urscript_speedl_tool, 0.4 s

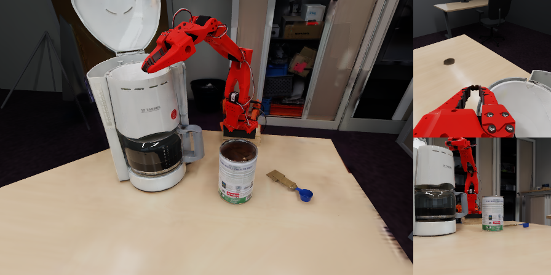R -114 134 431, -66 36 -66, -70 2 71, 11. Camera 453, -1 57 82, 100 2 0

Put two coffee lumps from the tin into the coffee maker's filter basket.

speedl(in_tool([-0.010, 0.092, 0.029, -0.30, -0.01, 0.12]), a=5)
rq_move(245)
